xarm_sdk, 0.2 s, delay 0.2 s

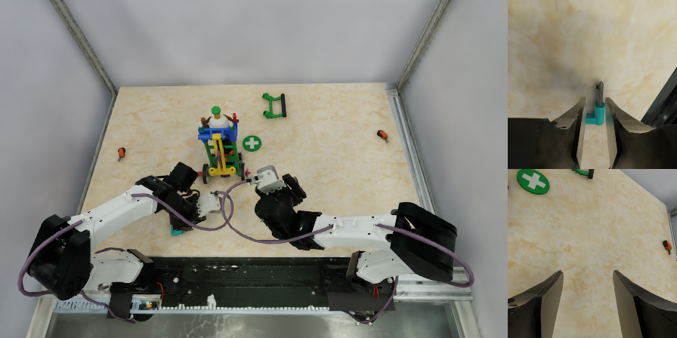R 253 -105 138, 97 0 -25, 13 -86 49, 54. L 162 193 36, 2 -28 -96, -97 -25 5, 21. Camera -158 -46 946, 49 4 -87, 1 -100 -4
right.set_servo_cartesian([252.8, -104.6, 138.3, 116.9, -56.5, 67.3])
right.set_gripper_position(522)
left.set_servo_cartesian([161.7, 193.2, 36.0, 177.1, -15.8, -74.7])
left.set_gripper_position(201)

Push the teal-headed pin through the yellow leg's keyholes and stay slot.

right.set_servo_cartesian([252.8, -104.3, 138.2, 116.9, -56.5, 67.3])
right.set_gripper_position(525)
left.set_servo_cartesian([153.2, 198.0, 18.2, 176.1, -14.8, -75.4])
left.set_gripper_position(197)
